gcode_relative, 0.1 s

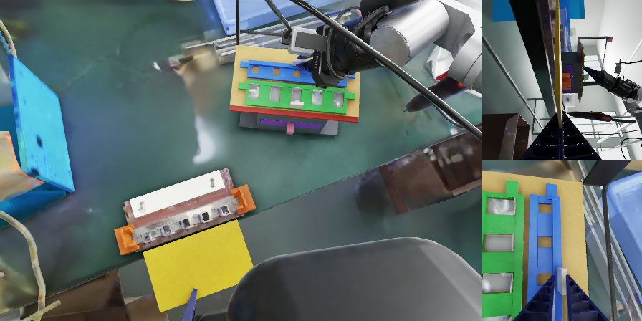R 530 -147 145, 32 48 -82, 94 -25 22, 13. L 104 143 22, 94 -33 0, 0 0 100, 3. Camera 152 36 919, 24 -4 -97, -15 -99 0

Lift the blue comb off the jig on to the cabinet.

T1 G91 G1 X0.0 Y0.0 Z0.0 A0.0 B0.0 C0.0 S20.9
T2 G91 G1 X0.0 Y0.0 Z0.0 A0.0 B0.0 C0.0 S0.0
